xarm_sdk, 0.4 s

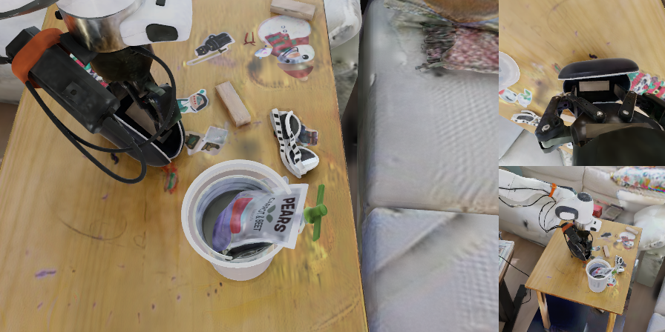R 628 59 40, -2 -1 -100, -62 78 0, 88. Camera 720 -302 535, 8 45 -89, 99 -17 0
arm.set_servo_cartesian([628.1, 59.5, 40.2, 179.7, -1.3, -141.4])
arm.set_gripper_position(843)

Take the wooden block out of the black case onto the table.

arm.set_servo_cartesian([625.0, 57.8, 14.5, 180.2, -0.1, -141.4])
arm.set_gripper_position(850)
